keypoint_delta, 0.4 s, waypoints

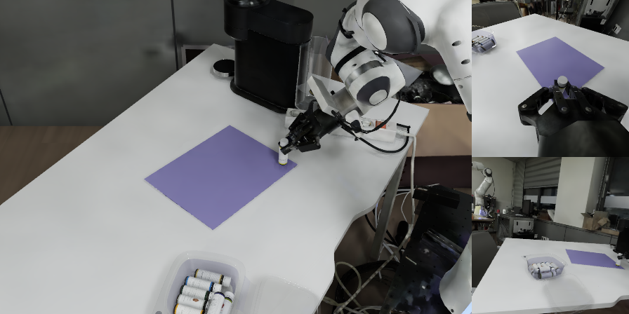R 130 898 1082, -80 58 -15, -18 1 98, 23. Camera 962, 0 65 76, 100 0 0

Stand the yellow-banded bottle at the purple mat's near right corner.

R499498498497501523505500479
